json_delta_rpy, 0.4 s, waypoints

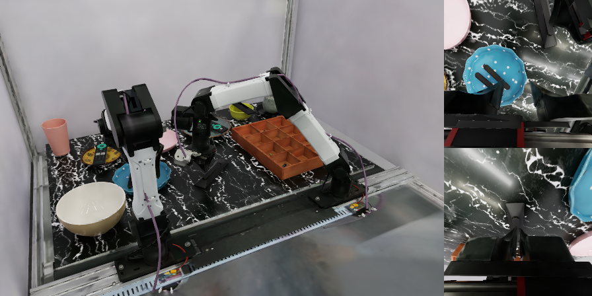R 269 53 55, -8 14 -99, 79 61 2, 3. L 297 226 83, 25 -66 -71, -93 -37 2, 61. Camera -633 421 705, 78 -37 -51, -44 -90 0

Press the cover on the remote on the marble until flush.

{"right": {"position": {"x": -8.5, "y": 3.6, "z": -8.2}, "rotation": {"roll": -0.6, "pitch": 0.3, "yaw": -0.8}, "grip": 0.05}, "left": {"position": {"x": -0.1, "y": 0.0, "z": 0.0}, "rotation": {"roll": -0.6, "pitch": 0.3, "yaw": 0.5}}}
